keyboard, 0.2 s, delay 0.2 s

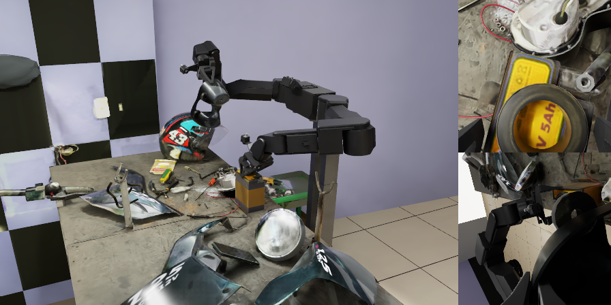R -74 342 1783, 31 57 -76, -14 82 55, 5. L 79 639 1540, -34 84 41, 77 -1 64, 78. Camera 784, 0 34 94, 100 0 0

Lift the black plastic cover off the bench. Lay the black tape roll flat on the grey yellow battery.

R> x5 L> d4 r14 s5 i1
